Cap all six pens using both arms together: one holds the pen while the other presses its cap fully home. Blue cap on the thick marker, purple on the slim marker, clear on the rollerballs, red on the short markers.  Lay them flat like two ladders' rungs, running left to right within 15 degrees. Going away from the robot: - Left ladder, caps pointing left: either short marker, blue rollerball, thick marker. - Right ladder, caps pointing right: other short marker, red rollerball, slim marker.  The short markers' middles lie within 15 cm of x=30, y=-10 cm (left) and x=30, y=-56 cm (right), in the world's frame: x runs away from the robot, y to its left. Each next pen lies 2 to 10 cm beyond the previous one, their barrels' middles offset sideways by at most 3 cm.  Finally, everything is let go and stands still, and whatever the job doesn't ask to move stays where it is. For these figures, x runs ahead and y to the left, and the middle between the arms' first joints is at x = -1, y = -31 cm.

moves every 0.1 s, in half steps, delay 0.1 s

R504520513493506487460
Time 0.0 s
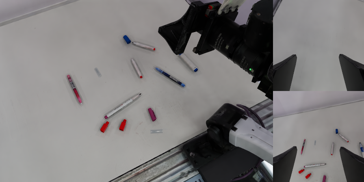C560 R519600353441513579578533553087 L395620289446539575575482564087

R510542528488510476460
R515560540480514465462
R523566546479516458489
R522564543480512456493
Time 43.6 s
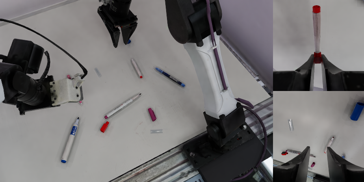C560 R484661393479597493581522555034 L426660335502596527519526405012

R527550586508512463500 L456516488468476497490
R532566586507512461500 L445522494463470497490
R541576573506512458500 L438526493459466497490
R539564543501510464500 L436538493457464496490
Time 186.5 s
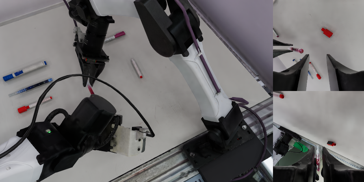C560 R461664356467582453588545518014 L472656319525583549497552414034

R530484563516550474490 L491532504463456489500
R531484566516550474490 L492534503462456491500
R530484568517550475490 L490536502463454492500
R530484568517552475490 L491536500463454494500
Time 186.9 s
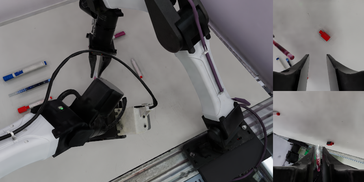C560 R466664364470587462595531498014 L474658321520589541518538409034

R533486567517552475490 L489536499463452494500
R533484567517552475490 L489536499464452495500
R535486568517552475490 L488534498463452497500
R535486566517552475490 L486536497464452499500
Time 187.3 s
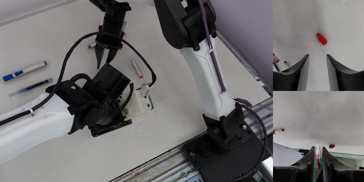C560 R471665372475592470595519476014 L475661323516593532539524411034

R537486567519552476490 L486534497464450499500
R538486565518554478490 L485536494466450500500
R540486566518554478490 L484536492465450502500
R540488566518554478490 L484536492464450504500
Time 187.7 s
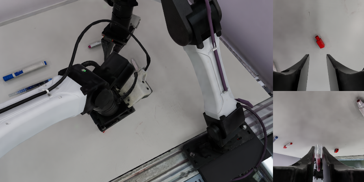C560 R477666379480595478589508455014 L475664325511597523559512420034

R541488569519554476490 L486534493466450505500
R540490566519554476490 L483536489465448507500
R541490569519554476490 L481536485467448507500
R541492569521554477490 L480534483466448509500
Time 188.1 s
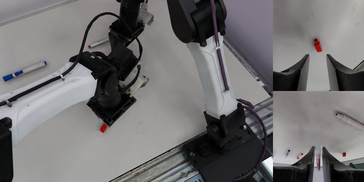C560 R483667386486598484576500435014 L476668326506599513576504435034

R543492570522556475490 L480534483468448510500
R547500574521554477490 L480526483473462508500
R548506577520552479490 L479520480480476508500
R538504565519540485490 L479514480486488506500
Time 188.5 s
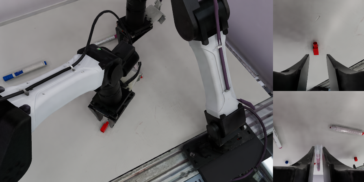C560 R489669393493599490558495419014 L476671326502600505587501451034

R530516559517528489490 L481510485489494503500
R521526550515518492490 L483510489491496504500
R516534542513512493490 L482510491492498503500
R519540537511510492490 L484510492492498503500
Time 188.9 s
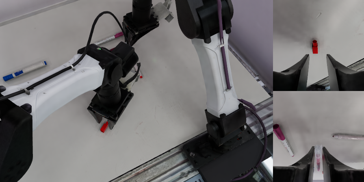C560 R492670399494600494549498413014 L475671325501600503588500453034

R518540530506508492490 L488510494494498503500
R516538522506506492490 L490510493495500502500
R510534519506504492490 L497508494
R508532515508504493490 L500504496
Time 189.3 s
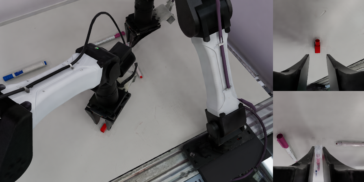C560 R494673400495600494547497412014 L474672325500600500589500454034

R508532515508504493490 L499502497
R509534514506504492490 L497502496
R508532515506502492490
R508528515506502492490 L497502496
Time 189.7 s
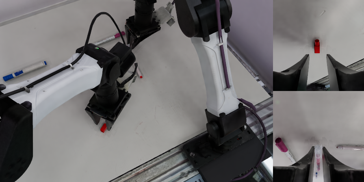C560 R494676401495600494547498412014 L474672324500600500589500454034

R509522514506502492490
R509518514506502492490
R510516512506502492490
R510516512506502492490
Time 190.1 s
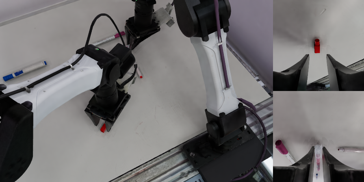C560 R494677401495600494547498412014 L473672324500600499589500454034

R510516512506502492490
R508514511505502494490
R505512507505502496490
R503506504
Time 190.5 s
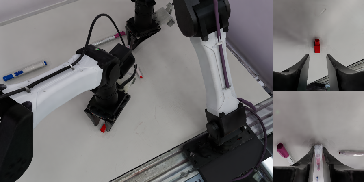C560 R495678402497600497546498411014 L473672324500600499589500454034

hold
hold
hold
R498496499
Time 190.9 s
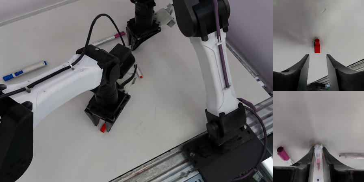C560 R495679402498600498546499411014 L473672324500600499589500454034

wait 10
R498498499500500500520
R498498499500500500520
R500498500500500500518
R499496502
R499496502
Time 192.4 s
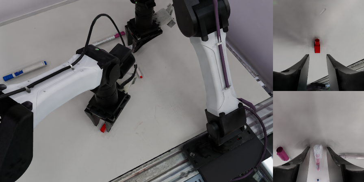C560 R495679402498600497546498411033 L473672324500600499589500454034

R499496502
R499496502
R499466502
R499434502
R498418499502488501500
R499406497504474502500
R501416485504460502500
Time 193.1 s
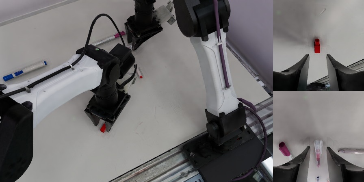C560 R495673403498600497547498412033 L473672324500600499589500454034

R505430473503448499500
R507448465501442498500
R504456462503438499500
R501462460504434500500
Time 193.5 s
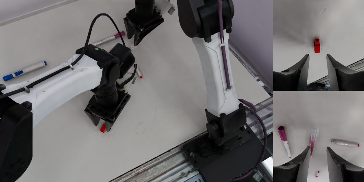C560 R496668399499600496565498424033 L473672324500600499589500454034

R499464459504434500500
R502474454503434499500
R505484451501434498500
R508494450502434496500
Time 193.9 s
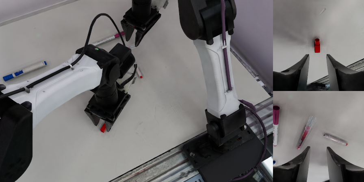C560 R495664394498600498583500444033 L473672324500600499589500454034

R508494455503434499500
R505494460504434500500
R502496465506434501500
R501500469508434502500
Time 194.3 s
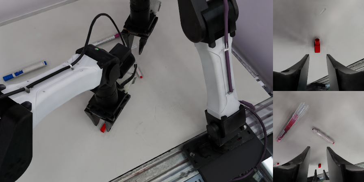C560 R497665387500600495595498469033 L473672324500600499589500454034

R500502470508434502500
R500506473508434502500
R499508477508434502500
R499510481508438502500
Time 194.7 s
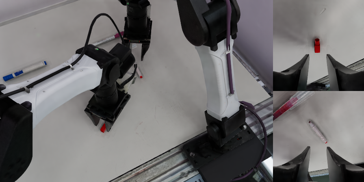C560 R497668381501600495600499497033 L473672324500600499589500454034

R498510486508444502500
R497508492507450504500
R498500499507464504500
R496500503509468505500
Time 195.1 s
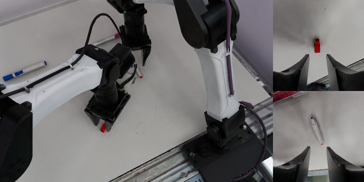C560 R498671378502600495598499518033 L473672324500600499589500454034

R495502502507470504500
R496506500507466504500
R494508499508464502500
R495506502506472501500
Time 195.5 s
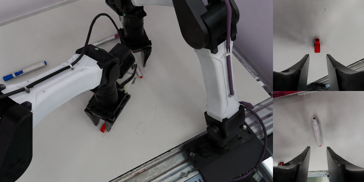C560 R498672377501600496596500529033 L473672324500600499589500454034

R495502502506480501500
R495496506505486503500
R495496504505490503500
R495496504504490502500
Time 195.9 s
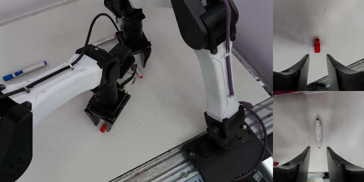C560 R498673377501600497594500535033 L473672324500600499589500454034

R496496503504492502500
R496496503504494502500
R496496503
R497496501
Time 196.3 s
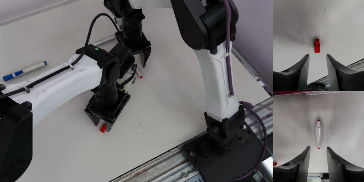C560 R497673377501600498593500537033 L473672324500600499589500454034

R499496502
hold
hold
hold
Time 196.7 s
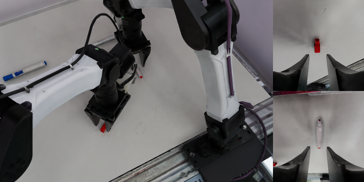C560 R497672378500600499592500538033 L473672324500600499589500454034

hold
R500512500 L500512500
R499520502 L499522502
R500526504 L497528501
R499528506 L500530504
R499532506498504499500 L501530507
R500530504 L503524508
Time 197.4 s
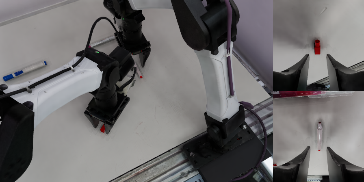C560 R497674378499600500592501538033 L473675323500600499589500454034

R502532501 L501524507
R504534500496504495500 L501526507
R505536498496504495500 L500528504
R506536497494502495500 L500528504
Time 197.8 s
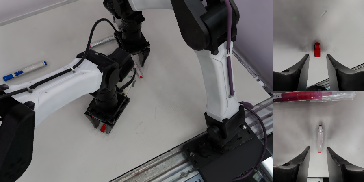C560 R496675379498600501592501538033 L473676323500600500589500454034

R506536497494504495500 L500528504
R505536498494504495500 L500528504
R506536497494504495500 L500526504
R506534497494504495500 L499526502
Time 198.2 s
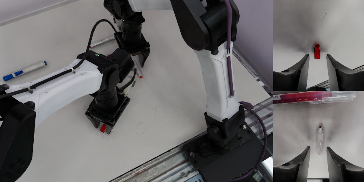C560 R496675379498600502592501538033 L473676324501600500589499454034

R507534495492504494500 L497526501
R505532496492504494500 L497524501
R505530496492504494500 L497524501
R505526496494502495500 L497522501
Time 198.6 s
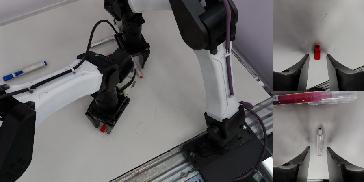C560 R497678378500600500592500538033 L473677324501600501589499454034

R502512501 L497522501
R500502504 L496516498
R500502504 L496508498
R501502503 L498504499
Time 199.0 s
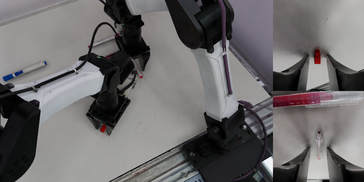C560 R497679378501600499593500538033 L473679324501600500589499454034

R501502503
R501502503
R501502503
R501502503
R501502503
R501502503
R499502502500502500467 L498502499499502502466
R501502503500502500467 L498502499499502502466
R499502502499502502478 L497502501501500503478
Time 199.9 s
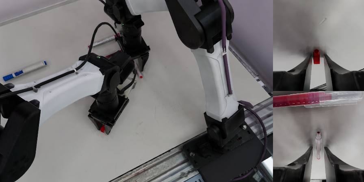C560 R497679378502600499593499538008 L474679324501600499588498453011

R497502501499502502493 L497502501501500503490
R496502500499502502493 L497502501501500503490
R496502500499500502493 L497502501501500503490
R496502500
L497502501
R497502501
L497502501
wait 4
L497472501
L496442500
L496420500
L495410504507510499490
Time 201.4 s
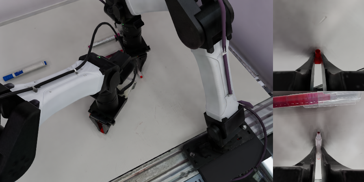C560 R497679378502600499593499538008 L473677323500600497588499453012

L496408507513522493490
L490416506519534490490
L489414508525542486490
R497472501 L489420508530544486490
